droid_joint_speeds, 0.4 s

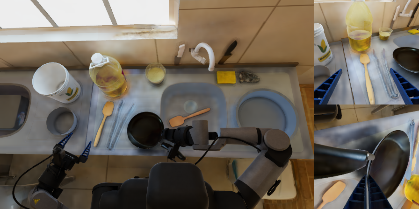R joints -79 -64 78 -132 107 -45 15, 285 24 47, 9 57 -81, 19 79 58, 3. L joints 27 22 69 -122 -67 -80 -37, 244 418 166, 89 -36 -26, -37 -93 0, 101. Camera 150 -15 1054, 29 7 -95, 2 -100 -7

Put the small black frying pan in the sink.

[0.04, 0.01, 0.03, 0.01, 0.06, 0.02, 0.00, 1.00, 0.00, 0.00, 0.00, 0.00, 0.00, 0.00, 0.00, 0.00]
